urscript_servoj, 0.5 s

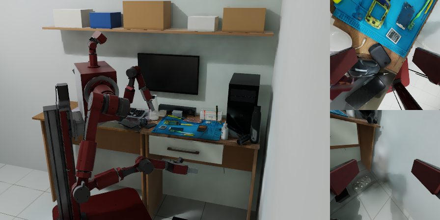R joints 72 -68 -83 -117 14 30 -9, 393 -428 12, 94 -1 -35, 9 -95 29, 92. L joints -114 -104 127 -137 -7 143 -38, 413 233 133, 28 -24 -93, -17 -96 20, 92. Camera -252 -1654 848, 35 87 -34, 93 -38 0
servoj([1.2508, -1.1889, -1.4493, -2.0381, 0.2474, 0.5198, -0.1487]) # right
rq_move(1) # right
servoj([-1.9920, -1.8214, 2.2147, -2.3887, -0.1240, 2.4888, -0.6705]) # left
rq_move(0) # left

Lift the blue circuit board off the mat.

servoj([1.2473, -1.1831, -1.4479, -2.0363, 0.2506, 0.5177, -0.1485]) # right
servoj([-2.0218, -1.8736, 2.2673, -2.3742, -0.1272, 2.4986, -0.7084]) # left
rq_move(1) # left
